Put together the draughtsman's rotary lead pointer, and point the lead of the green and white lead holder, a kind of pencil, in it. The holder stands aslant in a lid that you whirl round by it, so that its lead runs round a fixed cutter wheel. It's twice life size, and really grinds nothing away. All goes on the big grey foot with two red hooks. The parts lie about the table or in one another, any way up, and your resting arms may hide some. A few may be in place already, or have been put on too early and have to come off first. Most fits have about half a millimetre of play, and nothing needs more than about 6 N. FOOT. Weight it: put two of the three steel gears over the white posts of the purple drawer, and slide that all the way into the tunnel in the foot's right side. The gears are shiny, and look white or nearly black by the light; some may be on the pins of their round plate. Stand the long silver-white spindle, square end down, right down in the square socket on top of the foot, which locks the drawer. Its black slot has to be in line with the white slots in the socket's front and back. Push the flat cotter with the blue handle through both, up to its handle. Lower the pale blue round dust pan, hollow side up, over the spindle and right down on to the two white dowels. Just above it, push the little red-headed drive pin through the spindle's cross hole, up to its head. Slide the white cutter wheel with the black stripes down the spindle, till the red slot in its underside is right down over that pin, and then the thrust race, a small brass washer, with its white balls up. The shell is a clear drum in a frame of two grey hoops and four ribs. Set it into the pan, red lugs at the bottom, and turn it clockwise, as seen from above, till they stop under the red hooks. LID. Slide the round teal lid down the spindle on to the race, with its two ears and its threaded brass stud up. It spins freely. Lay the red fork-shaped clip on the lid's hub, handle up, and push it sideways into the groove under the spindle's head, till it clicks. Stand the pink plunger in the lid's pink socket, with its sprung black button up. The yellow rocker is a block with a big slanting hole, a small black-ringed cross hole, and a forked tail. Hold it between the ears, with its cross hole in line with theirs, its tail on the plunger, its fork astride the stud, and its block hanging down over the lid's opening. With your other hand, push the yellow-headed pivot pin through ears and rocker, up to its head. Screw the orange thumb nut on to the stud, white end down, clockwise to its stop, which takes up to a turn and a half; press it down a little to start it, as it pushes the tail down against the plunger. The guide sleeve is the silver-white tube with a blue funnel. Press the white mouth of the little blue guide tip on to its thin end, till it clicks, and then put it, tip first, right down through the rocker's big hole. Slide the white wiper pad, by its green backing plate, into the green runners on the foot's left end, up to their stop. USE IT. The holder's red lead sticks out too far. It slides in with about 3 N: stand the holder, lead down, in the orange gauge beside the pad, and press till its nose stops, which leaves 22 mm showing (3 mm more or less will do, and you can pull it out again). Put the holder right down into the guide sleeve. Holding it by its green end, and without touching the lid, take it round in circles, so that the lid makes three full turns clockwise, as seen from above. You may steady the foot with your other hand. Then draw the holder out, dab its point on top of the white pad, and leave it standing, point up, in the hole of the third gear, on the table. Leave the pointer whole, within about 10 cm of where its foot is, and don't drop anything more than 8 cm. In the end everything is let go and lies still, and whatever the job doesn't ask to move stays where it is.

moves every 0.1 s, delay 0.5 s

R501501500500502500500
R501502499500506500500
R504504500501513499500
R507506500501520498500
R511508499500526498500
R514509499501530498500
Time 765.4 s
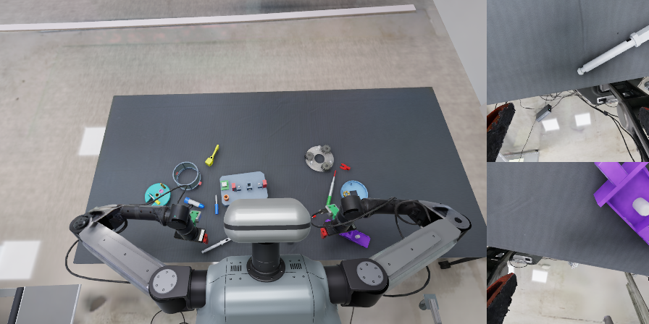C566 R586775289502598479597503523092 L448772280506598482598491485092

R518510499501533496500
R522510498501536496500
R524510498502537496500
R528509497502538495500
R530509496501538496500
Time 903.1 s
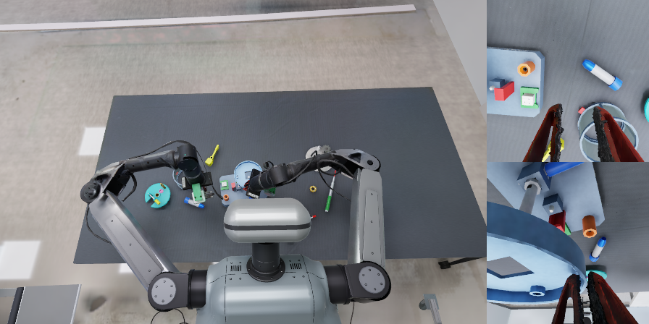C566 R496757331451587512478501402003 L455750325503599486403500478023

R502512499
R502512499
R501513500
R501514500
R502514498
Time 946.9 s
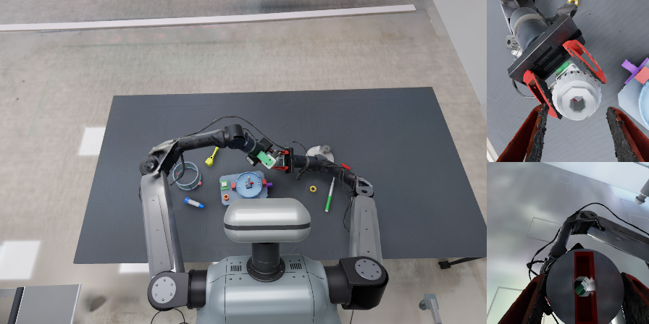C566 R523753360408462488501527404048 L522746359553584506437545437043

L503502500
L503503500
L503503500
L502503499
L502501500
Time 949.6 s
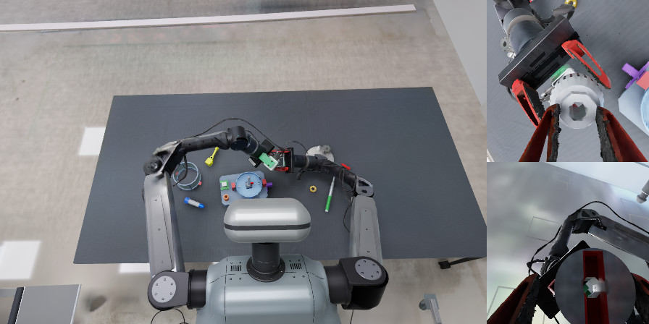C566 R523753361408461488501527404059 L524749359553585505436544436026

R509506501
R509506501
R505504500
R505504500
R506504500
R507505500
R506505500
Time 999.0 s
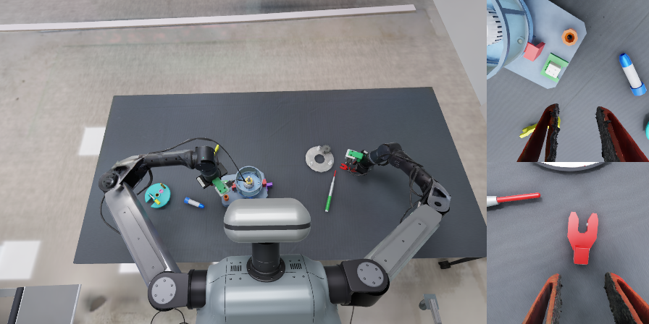C566 R622794369477597510543500590028 L466753335503600502424503436027

L482496498500481498500
L484496498501483499500
L487497498501486499500
L489497499500489499500
L491498499500491500500
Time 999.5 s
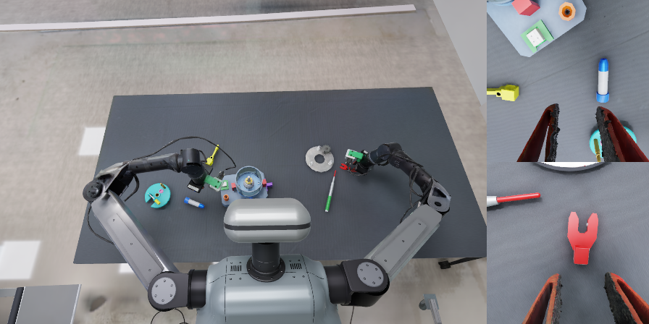C566 R622794369477597510543500590028 L456752333503600503461504408027

L494498500501495500500
L497498501
L497498502
L498498502
L498498502
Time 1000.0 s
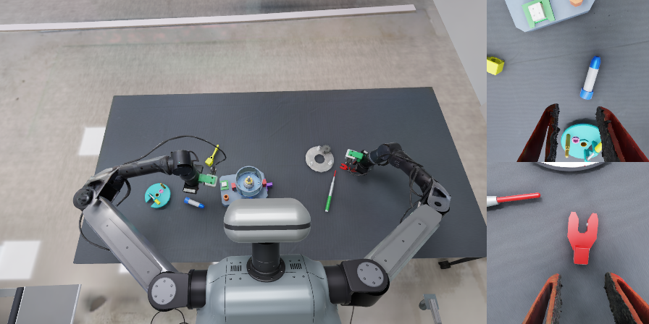C566 R622794369477597510543500590028 L450751332504600504486504401027

L498498502
L498499501
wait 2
L499500501500498500500
L498502502500495500500
L495503503500491499500
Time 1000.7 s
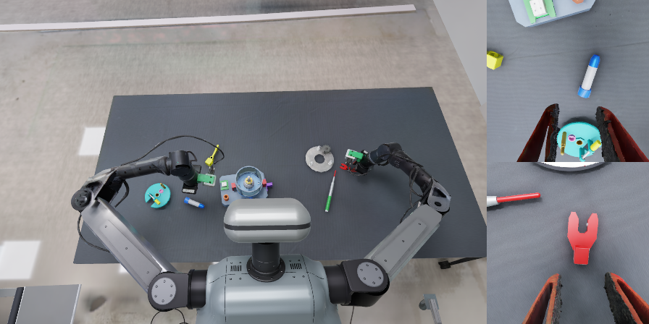C566 R622794369477597510543500590028 L449751331504600504489505401027

L492506504499486499500
L489508506499482498500
L487511506499478498500
L483512507499474498500
L480513507498472498500
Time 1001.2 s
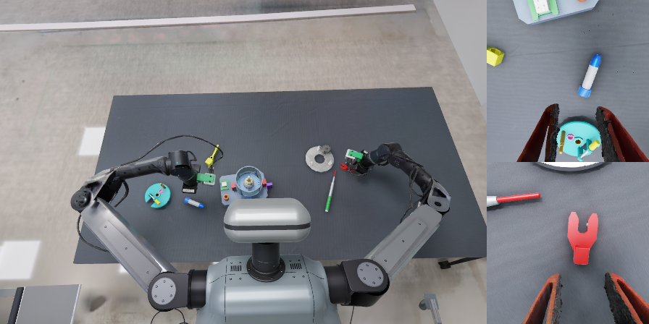C566 R622794369477597510543500590028 L449750332504600505492505400027

L478514507498470498500
L476515507499467498500
L473516506499465498500
L470517505499464498500
L468518505499463498500
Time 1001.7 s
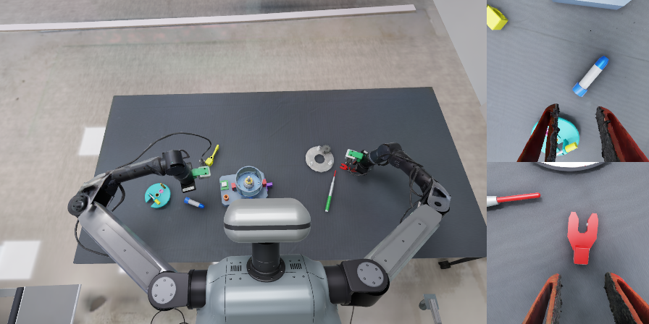C566 R622794369477597510543500590028 L443754334505600506531504405027

L467518504499463498500
L465518502499463499500
L464518500499463499500
L463518499499463499500
L463517497500464500500
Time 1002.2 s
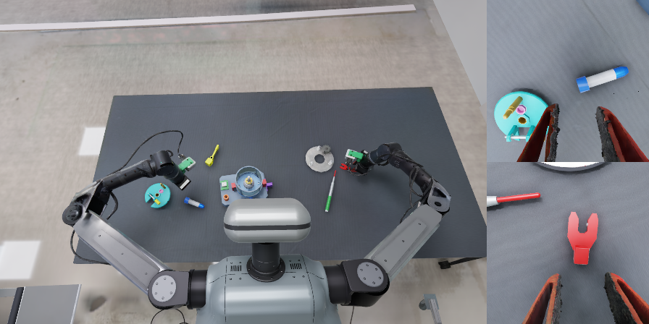C566 R622794369477597510543500590028 L430761337504600508580501440027

L463516496500466500500
L465516495500468500500
L465514495501469501500
L468513493501471501500
L470512493500474501500
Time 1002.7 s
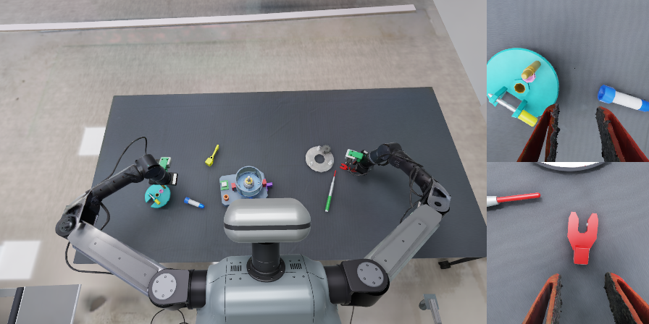C566 R622794369477597510543500590028 L414769338500600509600499503027

L473511493500478501500
L477509494501481501500
L481507494501485501500
L485506495500489501500
L490504497500493500500
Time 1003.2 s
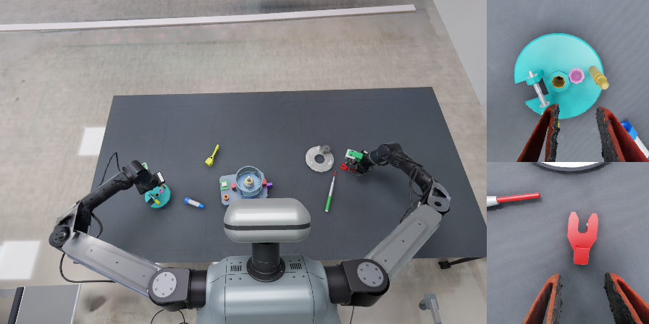C566 R622794369477597510543500590028 L398776335494599510583499556027

L495503499500497500500
L497502499
L498502499
L498502499
L498502499
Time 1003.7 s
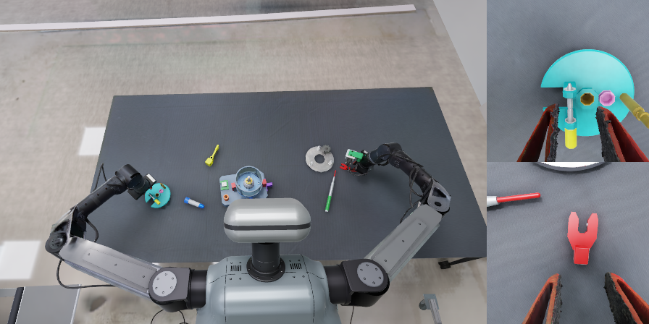C566 R622794369477597510543500590028 L390779333490599509566500575027

L499502499
hold
hold
hold
hold
L501506500
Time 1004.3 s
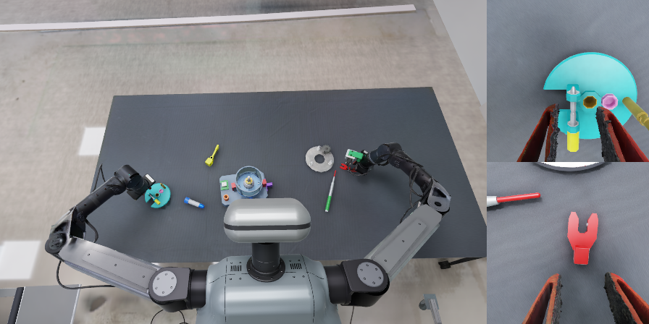C566 R622794369477597510543500590028 L389779332490599509564500576027

L501512500
L503515499
L503511500
L503511501
L502513501500500499500
L501515500
L501510501
L502510502
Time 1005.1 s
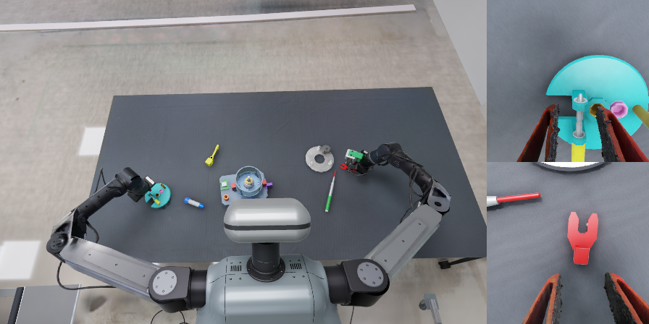C566 R622794369477597510543500590028 L388784331489599509563500577027

L502511503
L502509501
L502503502
L502500502
L503500501500500500472
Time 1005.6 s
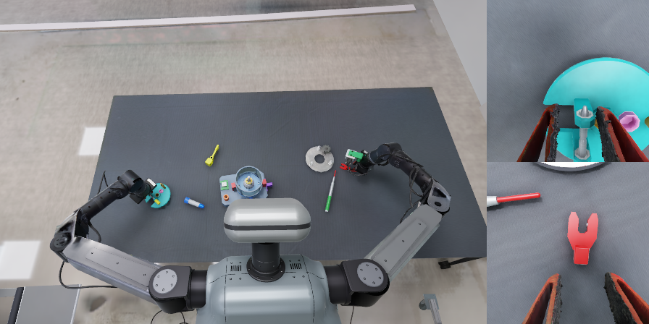C566 R622794369477597510543500590028 L388789331490599509563500578027

L503500501500500500472
L503500501500501500486
L502500501500501500487
L502500501500500500487
L502492500
